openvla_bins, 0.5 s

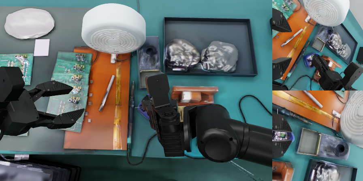R 52 28 726, -14 -24 96, 97 -24 8, 19. L -158 28 565, 57 -11 81, 51 83 -25, 60. Camera 753, 1 -28 -96

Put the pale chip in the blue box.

150 118 84 128 129 127 70 128 128 128 128 128 128 142
